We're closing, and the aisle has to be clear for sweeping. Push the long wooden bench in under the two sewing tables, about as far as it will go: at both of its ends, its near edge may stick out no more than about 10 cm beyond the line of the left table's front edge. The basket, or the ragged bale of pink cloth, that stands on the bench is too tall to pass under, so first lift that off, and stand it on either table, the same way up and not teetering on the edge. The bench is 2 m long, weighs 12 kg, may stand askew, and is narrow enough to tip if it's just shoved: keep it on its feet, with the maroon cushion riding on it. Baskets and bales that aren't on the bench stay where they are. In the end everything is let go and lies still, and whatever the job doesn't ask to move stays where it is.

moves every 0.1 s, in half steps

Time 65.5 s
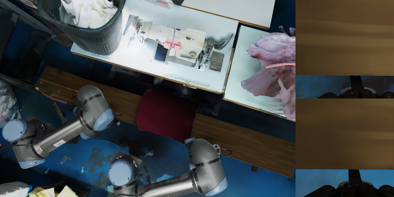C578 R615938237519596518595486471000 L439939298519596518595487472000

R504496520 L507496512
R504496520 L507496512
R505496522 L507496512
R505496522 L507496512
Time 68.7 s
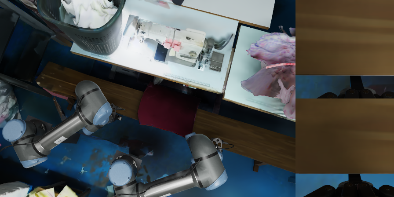C578 R618938247520596518595486471000 L441939307519596519595487472000

R500500515 L505496507
R501500517 L503496507
R500500515 L505496507
R502500514 L506498508
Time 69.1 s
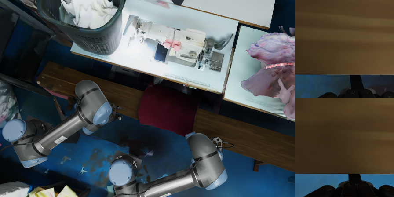C578 R619938247520596519595486471000 L441939307519596519595487472000

R502502514 L506498508
R503502516 L506496508
R501500517 L503496507
R500500515 L505496507
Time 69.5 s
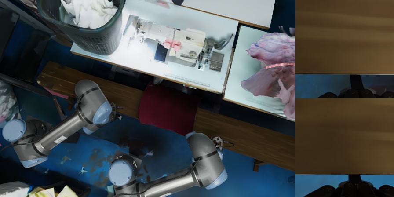C578 R619938248520596519595486471000 L442939308519596519595487472000

R499500513 L505496507
R501500513 L505496507
R501500513 L505496507
R500500511 L504498505
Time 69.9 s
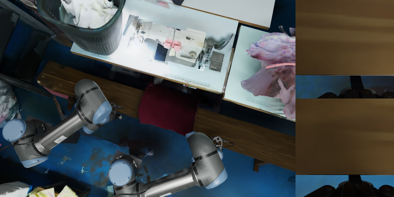C578 R619938249520596519595486471000 L442939309519596519595487472000

R500500511 L503498503
R500500511 L503496503
R500500511 L503496503
R500500511 L503498501
R500500511
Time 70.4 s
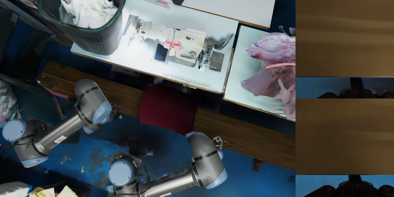C578 R619938249520596519595486471000 L443939309520596519595486472000

R500500511
R500500511
R500500509
R500500509
R500500509
R500500509
R499500507
R498500505 L498500496
R497500503 L498500494
R497500499 L496500491
R496500495 L495502489
R496500491 L494502487
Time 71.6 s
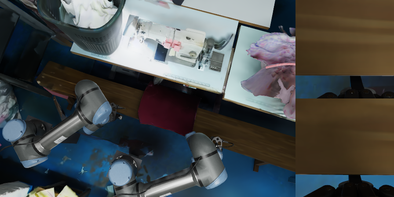C578 R618938248519596519595486472000 L443938308520596519595486472000

R497500488 L492502486
R498500490 L490502482
R497500488 L490502482
R497500488 L492502482
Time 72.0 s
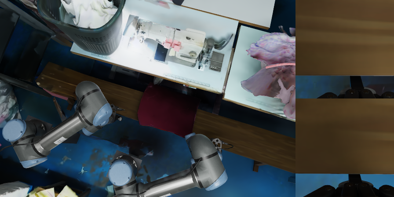C578 R617938245519596518595486472000 L442938305520596519595486472000

R497500488 L491502484
R497500488 L490502482
R498498490 L491502484
R499498487 L492502482
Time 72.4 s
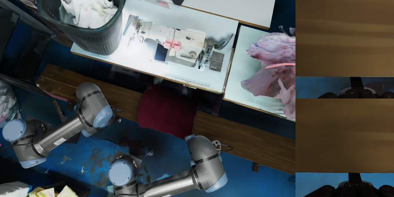C578 R616938242519596518595487472000 L441938303520596519595486472000

R500498489 L491504484
R500498489 L491502484
R498498490 L491502484
R497498488 L493502483
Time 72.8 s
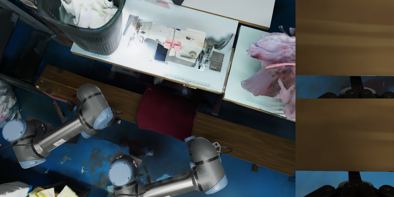C578 R616939240519596518595487472000 L440939300520596519595486472000

R497498488 L493502483
R500500489 L492502486
R500500489 L492500486
R500498489 L492500486
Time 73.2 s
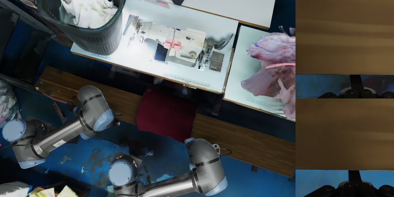C578 R615939236519596518595487472000 L439939297520596519595486472000

R499498487 L494500485
R497498488 L494500485
R500498489 L494500487
R498498490 L495500489
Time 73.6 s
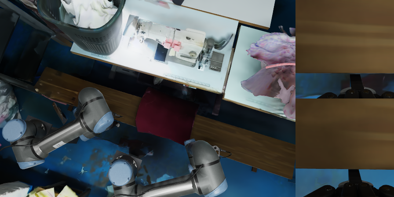C578 R614939234519596518595486472000 L438939294520596518595486472000

R498498490 L496500491
R498498490 L496500491
R499500492 L496498491
R500500491 L497498493
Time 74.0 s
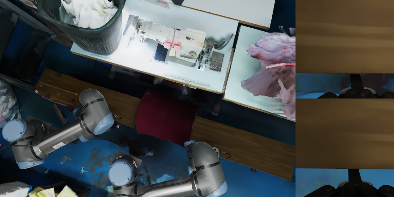C578 R613939231519596519595486472000 L438939292519596518595486472000

R499500492 L496498495
R499498492 L496500495
R497500493 L496500495
R497500493 L498498494
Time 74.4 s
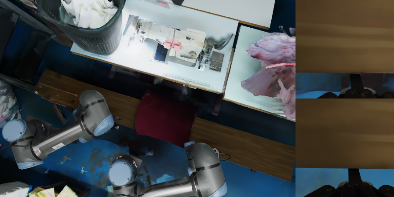C578 R613939229519596519595486472000 L437939290519596518595486472000

R499500492 L498498494
R499500494 L498498496
hold
R499500498 L500498500
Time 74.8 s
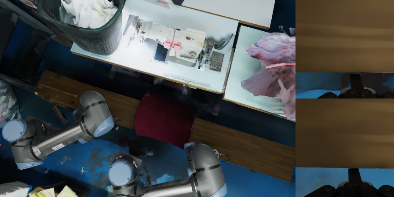C578 R612939228519596519595486472000 L436939289519596518595486472000

R498500494 L499498498
R498500494 L498498496
R497502493 L496500495
R499502494 L495500493
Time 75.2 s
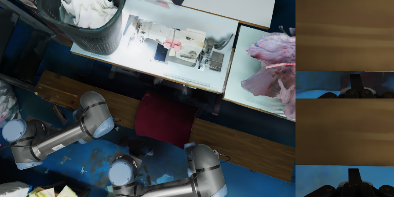C578 R612939227520596519595486472000 L437939288520596519595486472000

R499502492 L495502493
R497502493 L495502493
R497502493 L494502496
R495502493 L496502495
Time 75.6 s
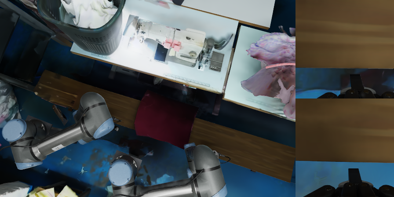C578 R612939226520596519595486472000 L437939287520596519595486472000

R498502494 L493502494
R498502494 L495502493
R498502494 L493502494
R497502493 L495500493
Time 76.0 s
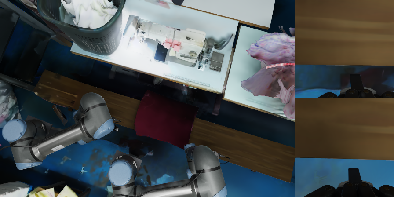C578 R612939226520596519595486472000 L436939287520596519595486472000

R497502493 L493500494
R497502493 L495500493
R498502494 L497502497
R497502497 L497502497
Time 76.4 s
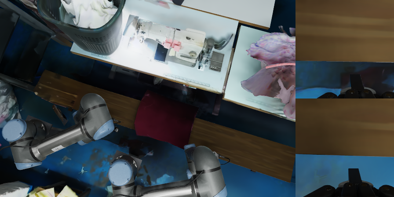C578 R611939225520596519595486472000 L436939286520596519595486472000

hold
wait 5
R525504493498500494500
R589508475493502483500
R668510445487504469500
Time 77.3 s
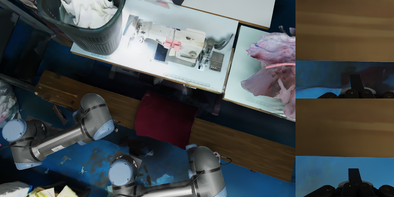C578 R616940223523596518594482472000 L436939286520596519595486472000

R720504418482508458500
R725492405478508455500
R693482408479510461500
R629482431484506474500
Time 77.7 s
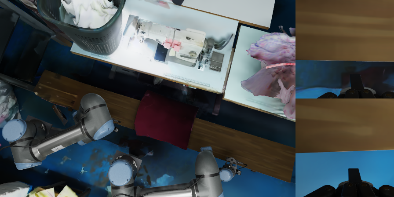C578 R658938206550587503584453472000 L436939285520596519595486472000

R557490466493504488500
R511498491
hold
hold
